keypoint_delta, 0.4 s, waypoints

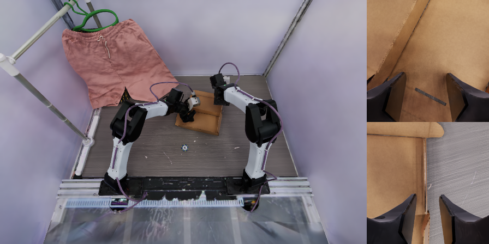R 220 780 572, 29 79 54, 95 -21 -22, 29. L 40 834 519, 78 61 17, 23 -2 -97, 55. Camera 855, -1 87 49, 100 1 0

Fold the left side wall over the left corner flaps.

R475480448508489518525478509 L499511493496502497498508488
